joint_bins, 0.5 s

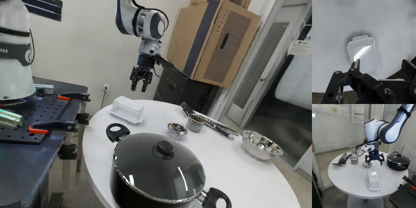R joints -8 22 33 -138 -39 142 -80, 408 179 155, -5 -23 -97, -67 -71 20, 82. Camera 270 -510 397, 30 88 -36, 94 -21 28

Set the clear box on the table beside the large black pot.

123 140 133 128 122 137 113 255
